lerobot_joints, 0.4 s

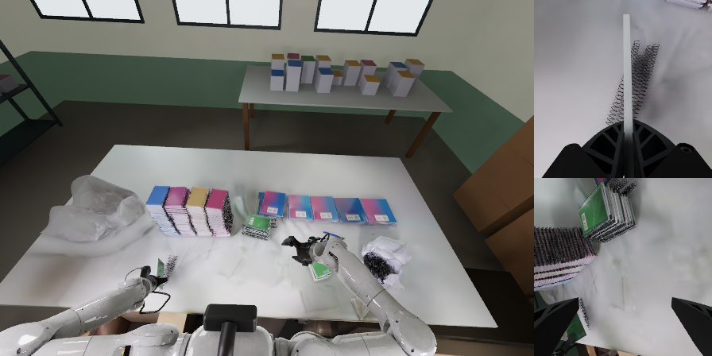R joints 17 -7 -28 -114 171 28 -33, 410 -188 226, 36 61 -71, -36 -61 -71, 88. L joints 67 20 -23 -127 -117 5 25, 304 425 92, 49 8 -87, 29 -96 7, 6. Camera -57 -70 1206, 69 0 -72, 3 -100 3
{"right_j1.pos": 16.8, "right_j2.pos": -6.6, "right_j3.pos": -28.2, "right_j4.pos": -114.1, "right_j5.pos": 170.5, "right_j6.pos": 28.2, "right_j7.pos": -33.0, "right_grip.pos": 99, "left_j1.pos": 67.1, "left_j2.pos": 20.4, "left_j3.pos": -23.3, "left_j4.pos": -126.6, "left_j5.pos": -117.4, "left_j6.pos": 4.9, "left_j7.pos": 24.7, "left_grip.pos": 7}

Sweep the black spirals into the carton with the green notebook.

{"right_j1.pos": 16.8, "right_j2.pos": -6.6, "right_j3.pos": -28.2, "right_j4.pos": -114.1, "right_j5.pos": 170.5, "right_j6.pos": 28.2, "right_j7.pos": -33.0, "right_grip.pos": 100, "left_j1.pos": 68.6, "left_j2.pos": 15.1, "left_j3.pos": -29.1, "left_j4.pos": -119.8, "left_j5.pos": -102.1, "left_j6.pos": 16.5, "left_j7.pos": 10.8, "left_grip.pos": 3}
